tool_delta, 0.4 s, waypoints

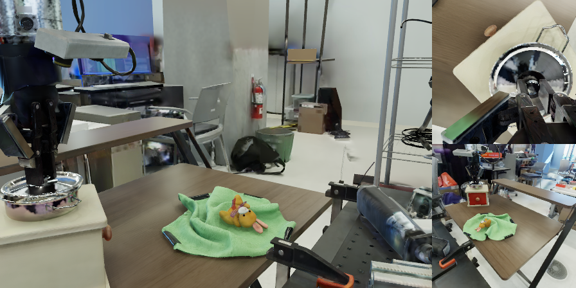R -230 154 470, 1 100 -1, -24 0 -97, 17. Camera 315, 0 24 97, 100 0 0

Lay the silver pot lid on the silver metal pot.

R498503502501499500483
